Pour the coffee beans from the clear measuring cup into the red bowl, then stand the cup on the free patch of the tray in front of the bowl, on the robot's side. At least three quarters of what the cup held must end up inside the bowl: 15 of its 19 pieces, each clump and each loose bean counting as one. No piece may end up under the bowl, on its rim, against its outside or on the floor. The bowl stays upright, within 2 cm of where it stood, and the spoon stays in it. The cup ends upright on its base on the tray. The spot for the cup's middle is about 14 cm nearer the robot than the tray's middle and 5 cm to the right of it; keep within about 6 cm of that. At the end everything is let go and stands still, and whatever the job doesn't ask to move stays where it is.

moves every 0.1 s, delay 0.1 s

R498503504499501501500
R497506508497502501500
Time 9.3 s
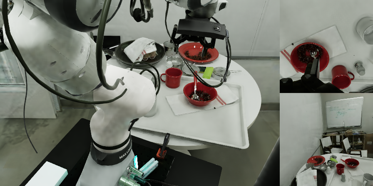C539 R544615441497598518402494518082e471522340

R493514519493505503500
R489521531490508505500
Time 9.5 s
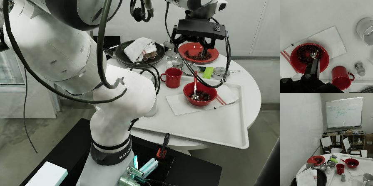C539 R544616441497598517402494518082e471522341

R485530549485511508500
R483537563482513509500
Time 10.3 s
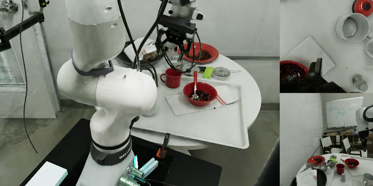C539 R530637473480597487411488545075e490518390

R482549583477516511500
R481550582476516511500
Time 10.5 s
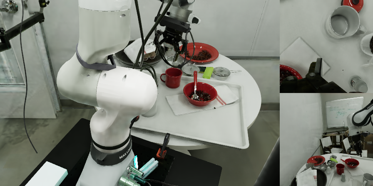C539 R527644484473594478416488553075e494524406

R480552576476517512493
R480554571475517512493
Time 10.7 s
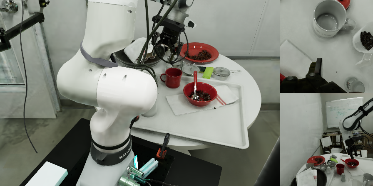C539 R523651494466589470421490560074e498534421

R483551555477516511493
R486547543480514510500
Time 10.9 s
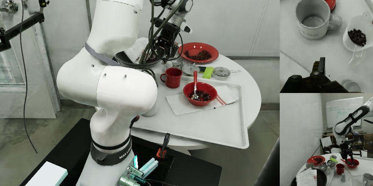C539 R519659503458583463427493568068e502546433

R492534529486511508500
R496522519490508506500
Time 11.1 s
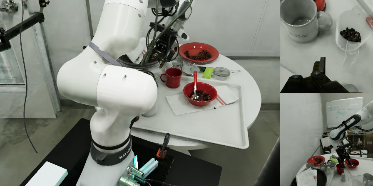C539 R516667507452577457431497572067e505559441

R499508513494506504500
R500498510497504502500
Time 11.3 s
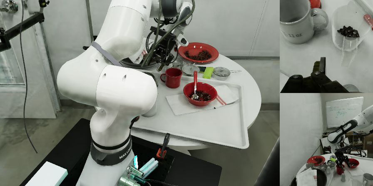C539 R516672509449573455433499575066e507566444

R499492509498503501500
R498491507499503501500
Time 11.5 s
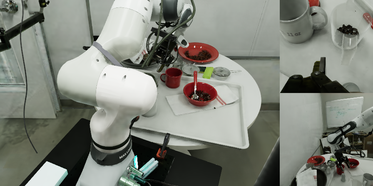C539 R516673510448573455434500575066e508569444

R497492506499503501500
R497494504499502501500
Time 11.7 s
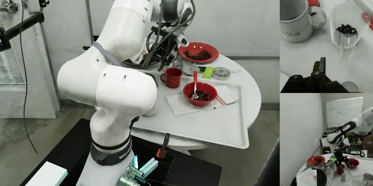C539 R516672511448573455434500576066e508569445

R498496503
R499498502
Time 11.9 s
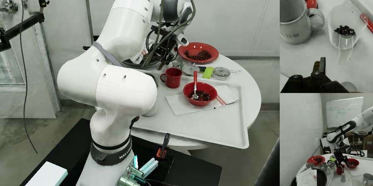C539 R516671511448572455435500576066e508569445

hold
hold
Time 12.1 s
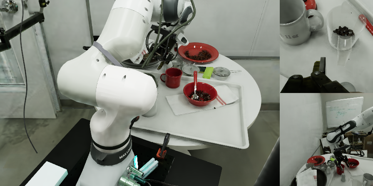C539 R516671511447572455436500576066e508570445

hold
hold
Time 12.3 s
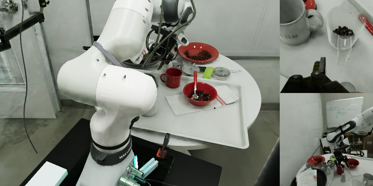C539 R516671511447572455436500577066e508570445

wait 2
R498505498
R497510497
R491523492500500500488
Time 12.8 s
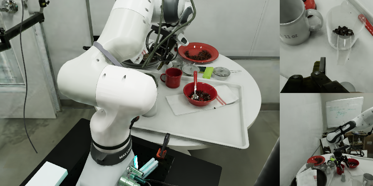C539 R516671511447572455436500577066e508570445

R486535488500499500488
R487534488501499500490
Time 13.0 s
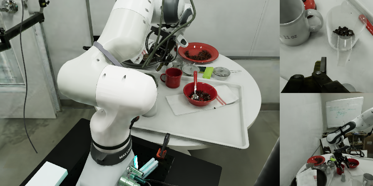C539 R515673511446571455436500577060e508571445

R483537484501499499491
R481537482502499499492
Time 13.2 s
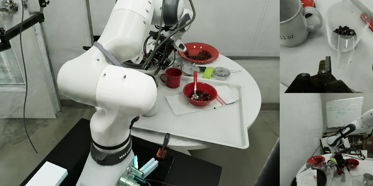C539 R512679509446570454436501577054e508572446

R485526485502498499494
R487521485503498499500
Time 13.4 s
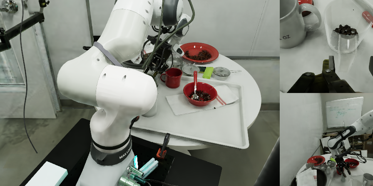C539 R510684507445570454436501577046e507573446

R489516487503498499500
R492512488503498499500
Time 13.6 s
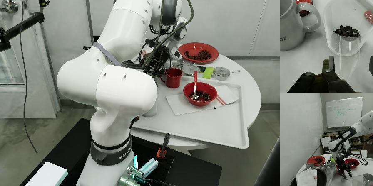C539 R508687506446570454436501577046e506573446

R494509489503498499500
R496505491503498499500
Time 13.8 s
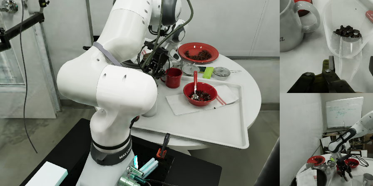C539 R507689505446570454436501577046e506573446

R497503493503498499500
R498501494503498499460
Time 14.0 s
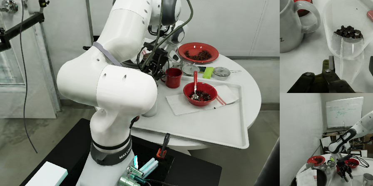C539 R506690504446570453436502577046e506573446

R498500495504498499460
R498500495504498499460
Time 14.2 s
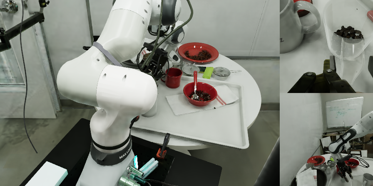C539 R506690504445570453436502577040e506573446

R498500495503498499464
R498499493502499499473
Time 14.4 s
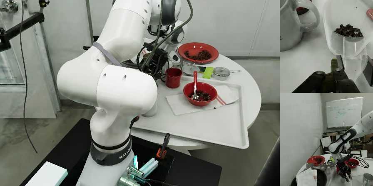C539 R506690505446571454436500577026e506572446

R498499492501499499475
R499500491500499500475
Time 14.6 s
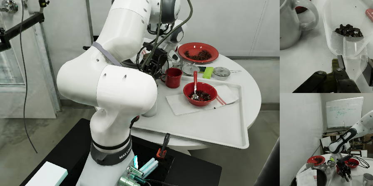C539 R506690505447572455435499576025e505571446

R500501492499500500475
R501501495
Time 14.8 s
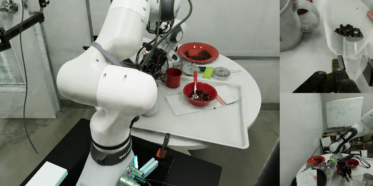C539 R505690504447572455435499576025e505569446

R501501498
hold
